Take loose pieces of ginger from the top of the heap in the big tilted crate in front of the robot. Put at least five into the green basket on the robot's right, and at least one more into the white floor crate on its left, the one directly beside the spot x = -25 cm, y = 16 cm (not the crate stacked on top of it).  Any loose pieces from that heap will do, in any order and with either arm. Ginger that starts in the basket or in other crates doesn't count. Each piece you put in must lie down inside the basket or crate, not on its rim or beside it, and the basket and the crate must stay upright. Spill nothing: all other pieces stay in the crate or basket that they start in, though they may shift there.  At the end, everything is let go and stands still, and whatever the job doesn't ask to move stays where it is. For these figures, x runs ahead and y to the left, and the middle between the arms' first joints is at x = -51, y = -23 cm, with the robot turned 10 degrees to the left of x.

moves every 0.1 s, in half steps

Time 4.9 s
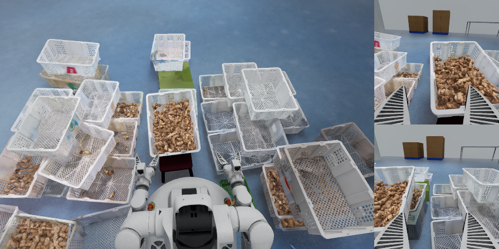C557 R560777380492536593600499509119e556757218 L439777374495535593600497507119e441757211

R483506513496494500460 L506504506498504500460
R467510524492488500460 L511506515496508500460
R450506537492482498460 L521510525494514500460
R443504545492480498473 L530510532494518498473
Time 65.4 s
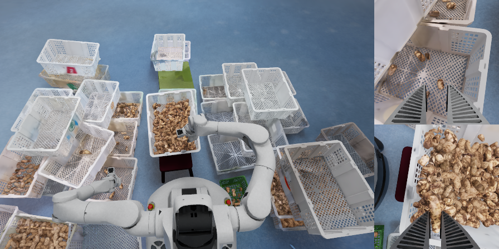C557 R502798411489597521474477594021e581703353 L367859357475591534596518522041e378703295

R566500466498518502490e559518479
R568510460498518502490
R568508460498518502490
R569510458496518502490
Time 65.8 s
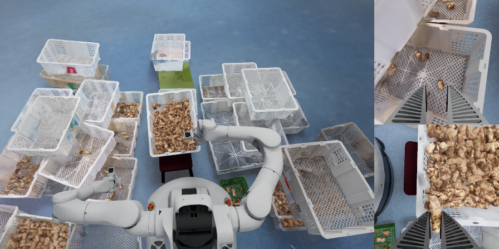C557 R515797403489597521487477596021e592706349 L367859357475591534596518522041e378703295

R568510460496520502490
R568512460496520502490
R569514458496518502490
R569520458496520502490e552510463
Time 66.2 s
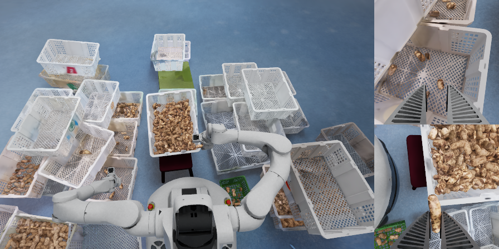C557 R527798395490597520500480598021e602710343 L367859357475591534596518522041e378703295

R569524458496520502490e550510461
R566524466498520502490
R564530466498520502490
R562542462496520502490
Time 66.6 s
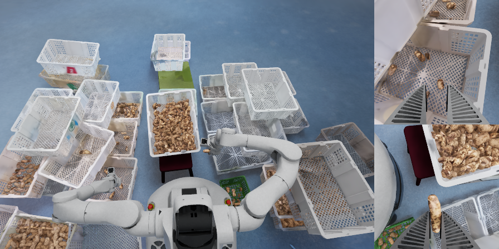C557 R539803388491598520514482597021e611712336 L367859357475591534596518522041e378703295

R560544465498520502490
R556550465498520502490
R554554465496518502490
R550558465496518502490e533510454
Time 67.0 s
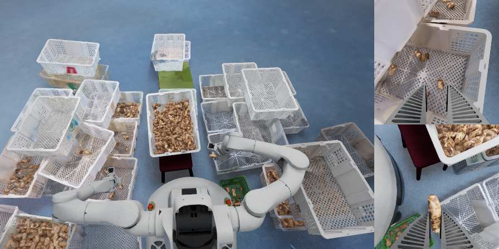C557 R550812381492598519527484595021e618717327 L367859357475591534596518522041e378703295

R544560467496518504490e531504456
R541550480500518504490
R543550478500518504490
R544560467496518502490
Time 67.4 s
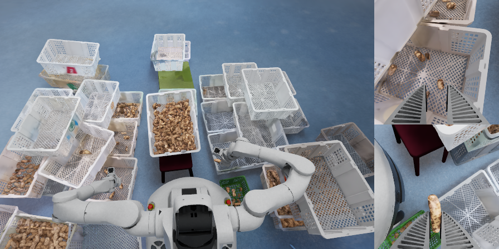C557 R558822377492598519539485591021e623718318 L367859357475591534596518522041e378703295

R544562465494518502490
R544562467496518502490
R546562469496520504490
R546562467496520504490
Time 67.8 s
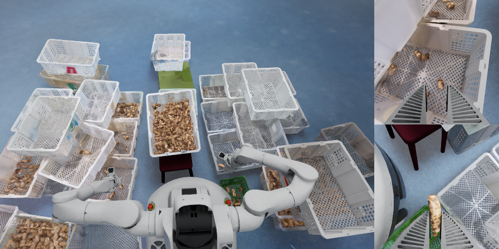C557 R566833371492598517550489586021e627721310 L367859357475591534596518522041e378703295

R548560469496518502490
R548560469498518502490
R548560471498518502490
R548562469498518502490
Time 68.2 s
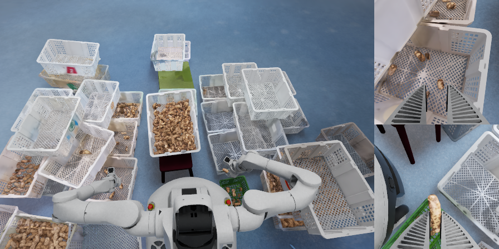C557 R574844366492598517561492579021e629722302 L367859357475591534596518522041e378703295

R550560471498518500490
R550560469496520500490
R548560469496520502490
R546560467496518502490
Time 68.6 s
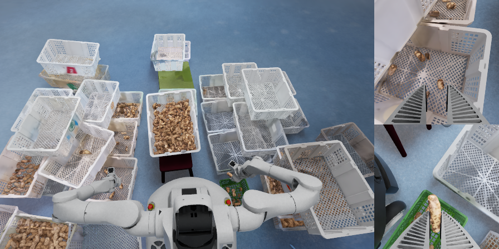C557 R583855361492598516571494570021e630723297 L367859357475591534596518522041e378703295

R546560465496518502490
R546560467496518502490
R546560465496518502490
R546560463496518502490
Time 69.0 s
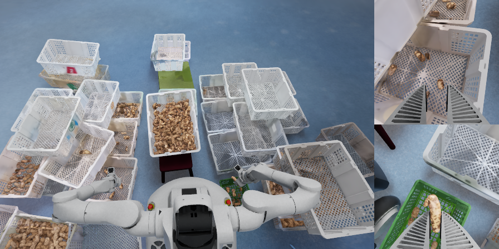C557 R591866356493599515579496561021e630725294 L367859357475591534596518522041e378703295

R542560462496518504490
R540562464496518504490
R538566466496518502490
R532568468496518502490
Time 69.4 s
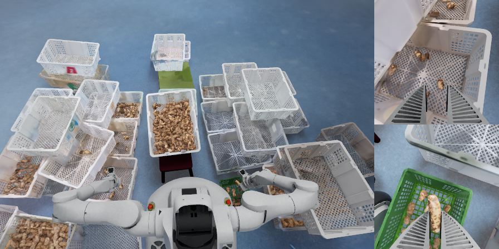C557 R599877352493599514586499550021e630728293 L367859357475591534596518522041e378703295

R528572472496516502490
R521574475498508502490
R513574477
R507550480
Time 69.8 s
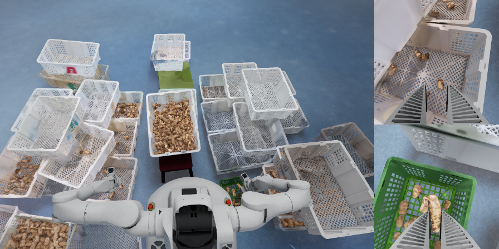C557 R603890349492599514589501545021e627734295 L367859357475591534596518522041e378703295

R503542484
R503544488
R501544486
R499536486
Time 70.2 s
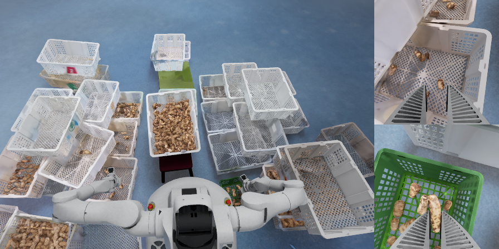C557 R604897349492599514589500545021e625738297 L367859357475591534596518522041e378703295

R499530488
R499526488
R499522488
R501518490
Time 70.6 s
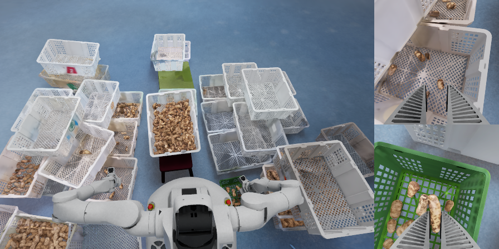C557 R604901348492599514589500546021e623741298 L367859357475591534596518522041e378703295

R501516490
R501516490
R499516490
R498514492
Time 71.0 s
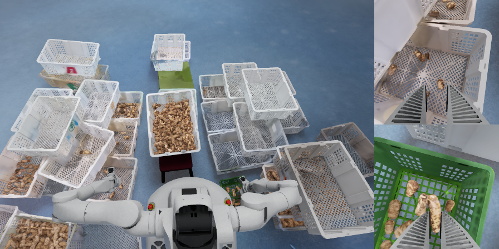C557 R604904348492599514589500546021e622743298 L367859357475591534596518522041e378703295

R498510492498500500517
R500506494498500500517
R500504494500500500516
R500502492
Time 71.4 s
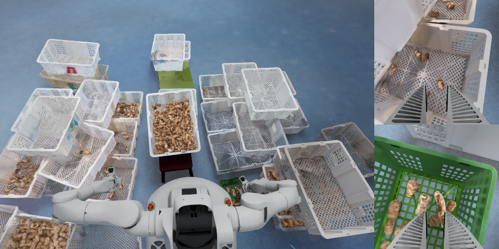C557 R603904348492599514589501546036e622744298 L367859357475591534596518522041e378703295

R500502492
R500502494
R500502496
hold
